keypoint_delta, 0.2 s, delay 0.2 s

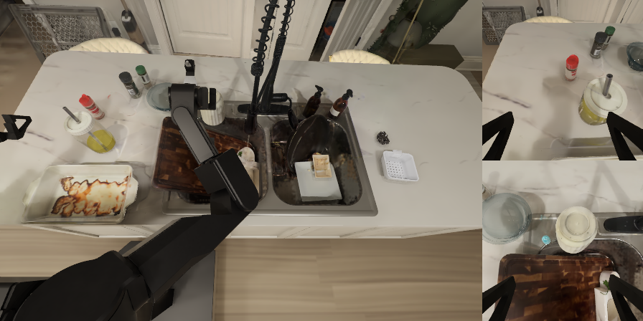R -133 556 498, -1 79 62, 100 0 1, 99. L -658 519 373, 0 57 82, 100 0 -1, 99. Base. Camera 792, 4 90 44, 100 -4 0

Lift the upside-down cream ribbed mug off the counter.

R513508552506515480497513479 B500500500
